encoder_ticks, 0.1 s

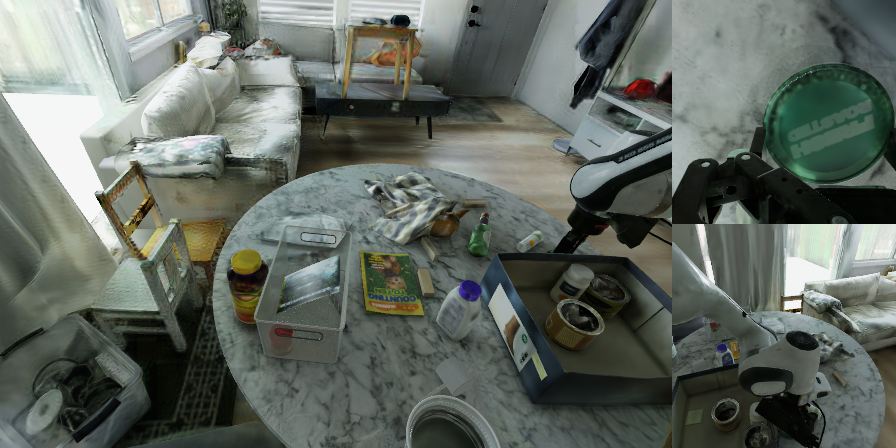R joints -32 31 -6 -113 9 145 -47, 479 -379 29, 1 1 -100, -3 100 1, 86. Camera 366 465 595, 61 -49 -63, -60 -80 5
1684,2400,1975,758,2151,3702,1512,86

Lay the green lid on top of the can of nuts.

1698,2279,1954,743,2115,3597,1539,45
